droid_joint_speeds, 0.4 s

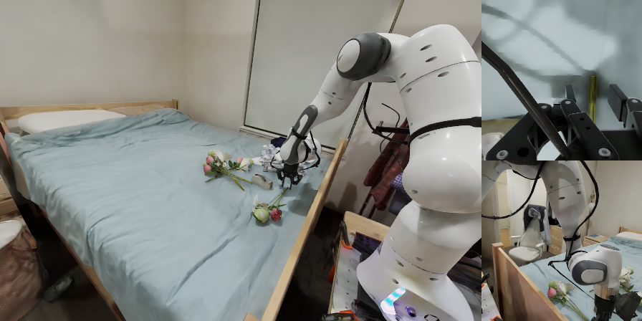R joints -36 38 -6 -123 -7 165 -127, 418 -389 23, 0 -12 -99, -100 -8 1, 40. Camera 192 477 537, 48 -77 -42, -82 -57 10

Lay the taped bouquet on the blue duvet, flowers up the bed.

[0.01, -0.33, -0.01, -0.12, 0.00, -0.21, -0.02, 0.54]
